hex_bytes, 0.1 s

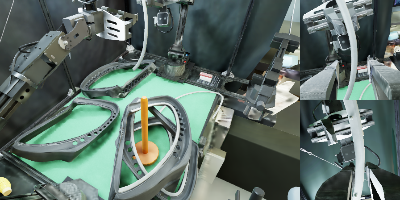R -13 162 601, -41 7 -91, 89 -18 -42, 11. L -56 183 540, 58 2 81, 81 2 -58, 33. Camera 723, 0 68 73, 100 -1 0

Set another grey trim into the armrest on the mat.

7D98028107F77DE7E6FFF80080080080080080093E
